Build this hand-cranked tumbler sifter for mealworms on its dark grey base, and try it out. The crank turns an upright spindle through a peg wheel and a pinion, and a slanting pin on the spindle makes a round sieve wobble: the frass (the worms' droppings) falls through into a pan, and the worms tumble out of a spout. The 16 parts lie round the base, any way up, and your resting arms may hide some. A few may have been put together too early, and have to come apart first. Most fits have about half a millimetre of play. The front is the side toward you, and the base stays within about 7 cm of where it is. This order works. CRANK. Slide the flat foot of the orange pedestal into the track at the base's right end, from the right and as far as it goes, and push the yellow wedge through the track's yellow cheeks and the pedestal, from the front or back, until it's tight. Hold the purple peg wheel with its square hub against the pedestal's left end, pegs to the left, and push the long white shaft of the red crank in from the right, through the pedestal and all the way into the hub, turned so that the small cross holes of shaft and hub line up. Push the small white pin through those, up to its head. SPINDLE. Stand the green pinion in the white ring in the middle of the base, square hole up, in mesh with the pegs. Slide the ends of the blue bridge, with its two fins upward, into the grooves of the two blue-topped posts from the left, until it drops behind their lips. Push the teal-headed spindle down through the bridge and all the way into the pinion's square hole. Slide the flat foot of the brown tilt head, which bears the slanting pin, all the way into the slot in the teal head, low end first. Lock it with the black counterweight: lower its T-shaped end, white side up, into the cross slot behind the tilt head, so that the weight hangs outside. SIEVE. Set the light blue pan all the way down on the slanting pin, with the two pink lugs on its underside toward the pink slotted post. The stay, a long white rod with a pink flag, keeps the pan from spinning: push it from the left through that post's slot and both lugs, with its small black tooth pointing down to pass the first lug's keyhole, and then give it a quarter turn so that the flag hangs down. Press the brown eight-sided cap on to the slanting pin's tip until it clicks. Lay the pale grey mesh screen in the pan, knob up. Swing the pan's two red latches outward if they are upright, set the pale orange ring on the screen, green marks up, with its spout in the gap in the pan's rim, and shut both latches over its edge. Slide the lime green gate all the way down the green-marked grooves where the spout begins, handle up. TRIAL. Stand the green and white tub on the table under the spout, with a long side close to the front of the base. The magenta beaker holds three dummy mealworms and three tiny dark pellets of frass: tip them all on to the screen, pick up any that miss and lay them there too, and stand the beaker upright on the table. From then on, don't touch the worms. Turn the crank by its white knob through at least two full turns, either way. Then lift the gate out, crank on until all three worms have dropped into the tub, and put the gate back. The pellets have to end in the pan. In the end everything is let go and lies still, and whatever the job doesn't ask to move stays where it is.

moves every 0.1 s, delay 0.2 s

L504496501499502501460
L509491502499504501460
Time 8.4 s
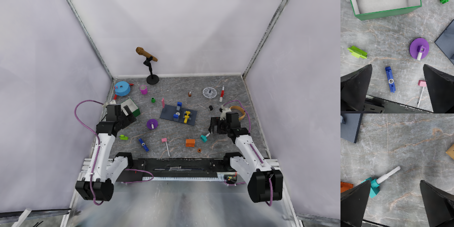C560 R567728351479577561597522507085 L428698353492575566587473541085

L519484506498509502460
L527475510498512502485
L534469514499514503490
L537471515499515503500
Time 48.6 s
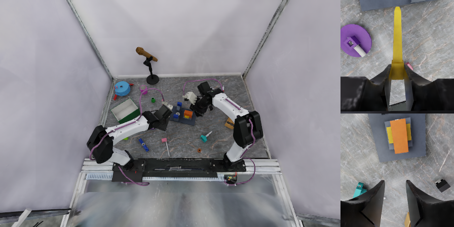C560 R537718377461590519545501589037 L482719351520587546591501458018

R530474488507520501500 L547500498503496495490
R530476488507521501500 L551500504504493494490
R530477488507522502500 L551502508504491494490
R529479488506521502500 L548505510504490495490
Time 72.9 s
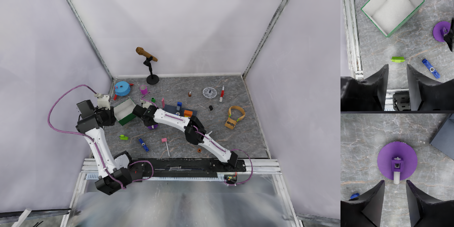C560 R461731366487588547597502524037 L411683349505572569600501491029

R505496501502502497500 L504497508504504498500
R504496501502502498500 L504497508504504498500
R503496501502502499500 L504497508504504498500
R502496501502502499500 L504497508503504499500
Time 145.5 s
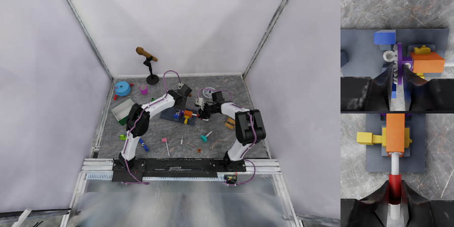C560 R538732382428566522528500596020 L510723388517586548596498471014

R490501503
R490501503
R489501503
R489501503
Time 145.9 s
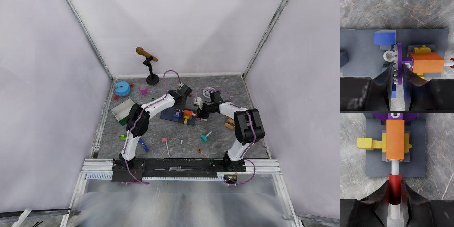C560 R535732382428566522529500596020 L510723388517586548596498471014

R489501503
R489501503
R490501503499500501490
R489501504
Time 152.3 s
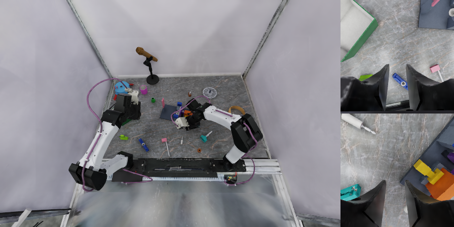C560 R520730358460592498466487593033 L443689360517572567598497479027

R498504482507479485500 L470505479499496503500
R497505479508477483500 L476506482498497503500
R497505479509476483500 L482508485497498502500
R498505480510476483500 L493506495496500501500
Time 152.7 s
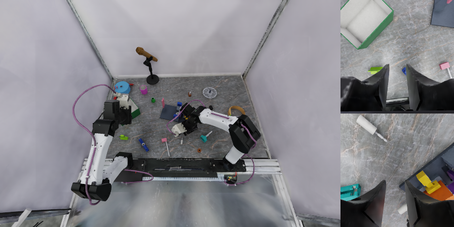C560 R516731353470595498448485584033 L432686352510568572599500486027

R499504482510475483500 L500505502495501499500
R499503483510475483500 L503506506495502499500
R499503483511475483500 L503505507496502499500
R498502483511475484500 L502503507497501499500
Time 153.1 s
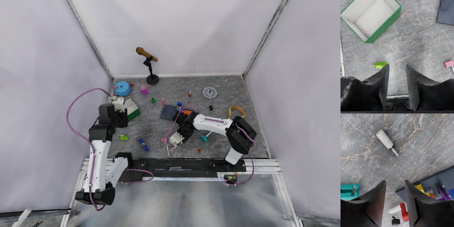C560 R511733345482598500428486568033 L428685349508567574599501488027

R498502483511475484500 L502502507
R498501485511476485500 L501503507
R500500487511478486500 L501502508
R503499491509482488500 L501501507
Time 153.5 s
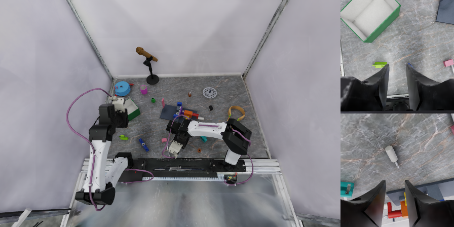C560 R505734338491599506413489548033 L429686348508568573599501488027

R504498494508485489500 L501499506
R505499496507487490500 L501496503
R504499495507488490500 L500494501
R505499496506490491500 L500495501
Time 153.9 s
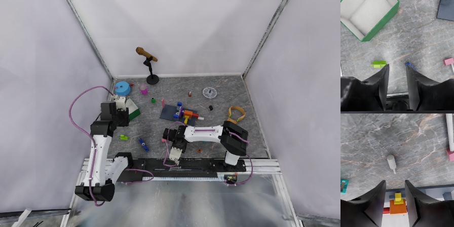C560 R503735334496599512406493532033 L429688350509572569599500487027

R505499496505491492500 L500496501
R506499497505491492500
R505500497504494494500
R504501496502496496500
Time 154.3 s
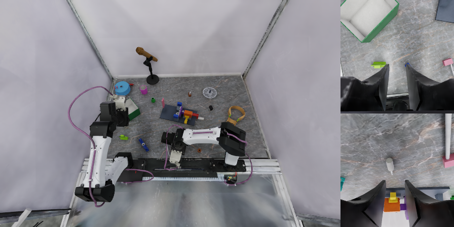C560 R501735331499599515403495525033 L429687350509570570599500487027

R505500498501498496500
R506500500501498496500
R506500500501498496500
R506500500502498496500
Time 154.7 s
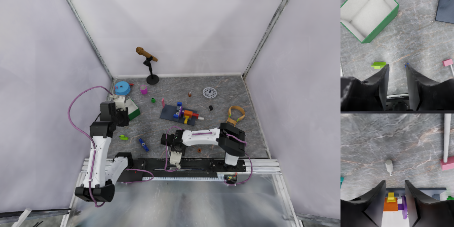C560 R501735330499599516403495522033 L429687350509570571599500487027

R506499500502498496500
R506499500502498497500
R506499500501498497500
R506499500501499497500
R506500500501499497500
R504500500
R502500500
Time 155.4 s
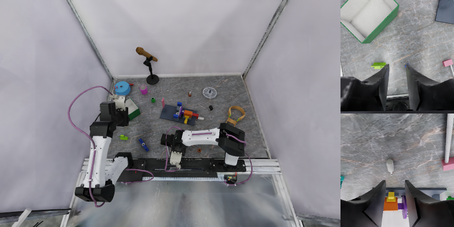C560 R501735330501599517402497521033 L429686350509570571599500487027

hold
hold
hold
hold
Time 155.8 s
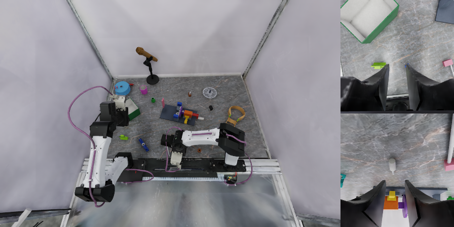C560 R502735330502598517402498521033 L429687350509570571599500487027

R505507500
R511514500
R512523501
R511527502499500500500
R505524504
R500518504
R502518504
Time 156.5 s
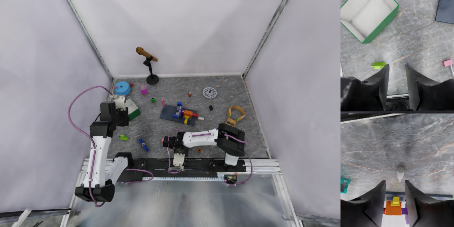C560 R506740329504598517402501519033 L429687351509570571599500487027

R502516504
R504517504
R504515503
R501508503
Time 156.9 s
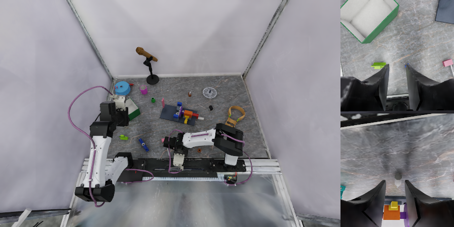C560 R505744330503598517402499518033 L429687351509570571599500487027

R498502504501500500500
R498500503
R497500504
R497500504
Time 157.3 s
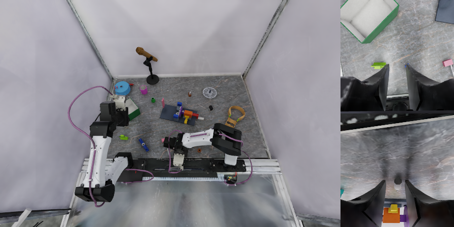C560 R505746330503598517402500518033 L429687351509570571599500487027

R497500504
R497500503
R497500503
R497500503
R497500502
R497500502
R498500502
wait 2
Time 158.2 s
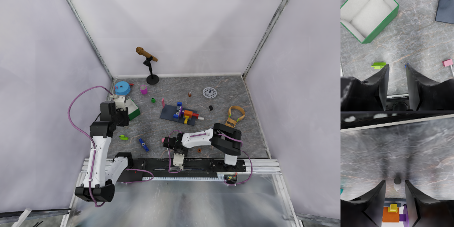C560 R505746331503598518402500518033 L429687351509570571599500487027

hold
hold
hold
R500500499499500500467
R501500499499500500467
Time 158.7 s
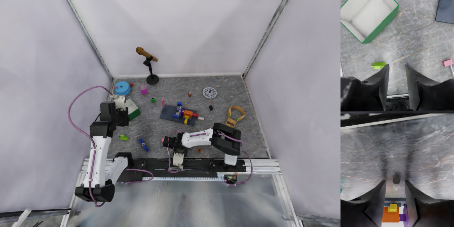C560 R504746331503598518402499519033 L429687351509570571599500487027

R500500499499500500479
R500500499499500501490
R500499499500500501490
R500499500500500501490
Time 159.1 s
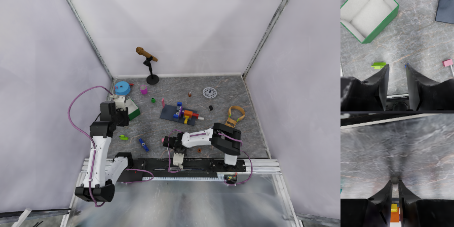C560 R504746332503598518402499519011 L429687351509570571599500487027

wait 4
R497488500500500501490
R494476502500500503490
R495466503500504505490
R497457504499507507490
R503461506497513509490
R508468507494518511490
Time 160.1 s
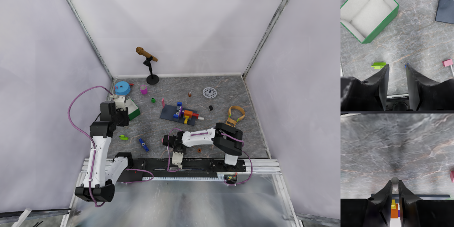C560 R502741333499598519402496519011 L429687351509570571599500487027

R509477508492522513490
R506481508492523515490
R505485506491523515490
R506488504490523515490
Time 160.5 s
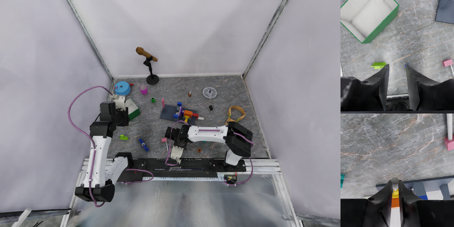C560 R504731337491598516407486534011 L429687351509570571599500487027

R504489505490524516490
R501488506490524517490
R499488506490523518490
R497489507490523519490
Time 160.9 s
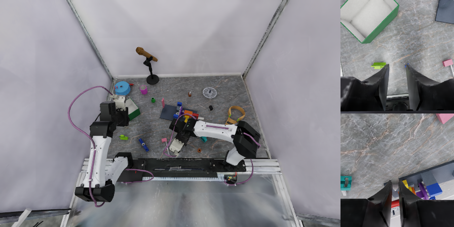C560 R506726342480597512419477554011 L429687351509570571599500487027

R496489508490522519490
R495489509490522520490
R493489509490521520490
R492488510490521521490
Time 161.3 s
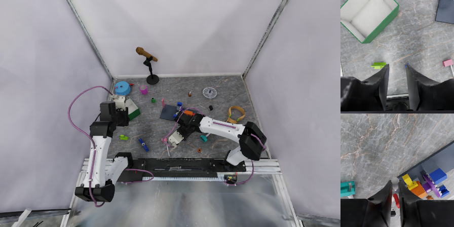C560 R508721347467594511437469572011 L429687351509570571599500487027

R490487512490520522490
R489486513490520523490
R488485515490519524490
R487485516490518525490
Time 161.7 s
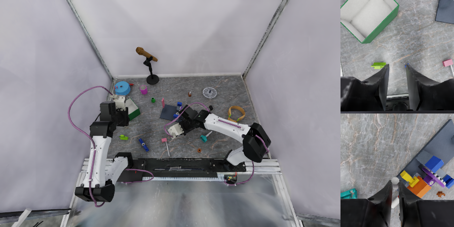C560 R508717352454588513459466585011 L429687351509570571599500487027

R486484519490517526490
R486483520490517526490
R485484522490516527490
R484486524490515527490
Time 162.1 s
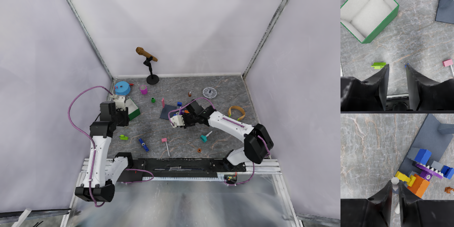C560 R509713359440578517483467593011 L429687351509570571599500487027

R485486526490513528490
R486485528491512528490
R487487530490511529490
R489489530490510529490
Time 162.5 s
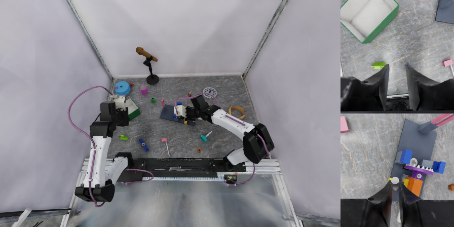C560 R508709368428565523506472596011 L429687351509570571599500487027

R491490531490508530490
R494489532492506531490
R497491531493503531490
R498493527494501529490
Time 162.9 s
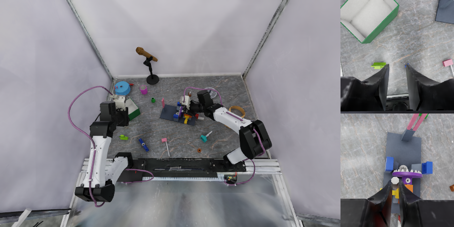C560 R510708379418549529524484596011 L429687351509570571599500487027

R496493517496499523490
R495496509498497518490
R494498504500496515490
R496503503500496512490
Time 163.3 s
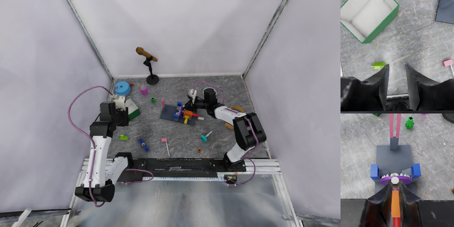C560 R512709388411531532533497594011 L429687351509570571599500487027

R499507502499497509490
R498508499499498507490
R497507498500498505490
R497508497500498504490
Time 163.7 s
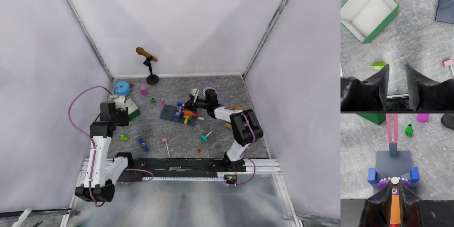C560 R512710390408523531532501595011 L429687351509570571599500487027

R497510497500498503490
R498509497
R499507497501499502490
R499505498
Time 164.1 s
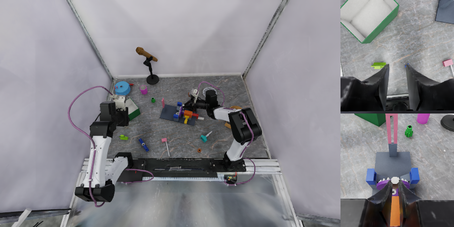C560 R511711390407521530531500595011 L429687351509570571599500487027

R499504497
R499504497
R499505497
R499505497
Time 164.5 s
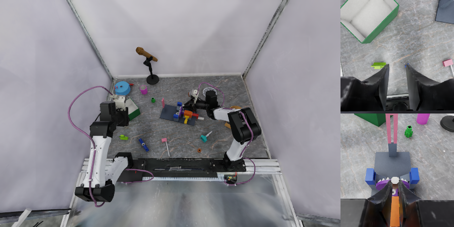C560 R511711391407520531531499595011 L429687351509570571599500487027

R499505497
R499503498
hold
hold
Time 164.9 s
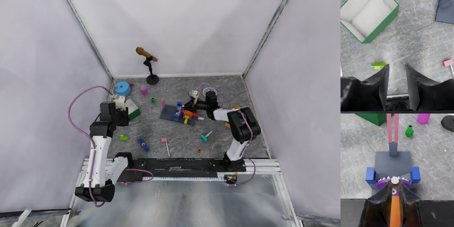C560 R511713390407519530531499595011 L429687351509570571599500487027

hold
hold
hold
hold
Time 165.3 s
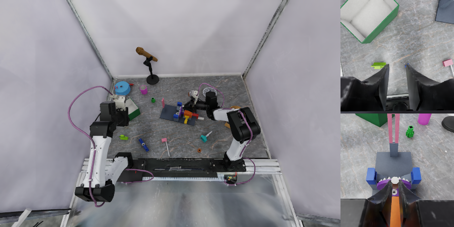C560 R511712390406519530530500595011 L429687351509570571599500487027

R500502500
R500504501499499500490
R499506501
R498506502498499500490
R499504501
R500501500499500501490
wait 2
